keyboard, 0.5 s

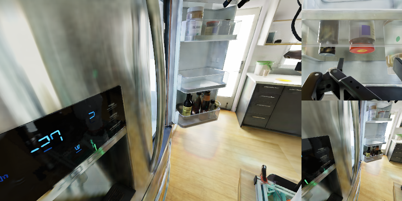R 375 -142 686, -24 56 79, -96 0 -29, 79. Camera 607, -1 43 90, 100 3 0

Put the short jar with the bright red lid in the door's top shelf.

> x1
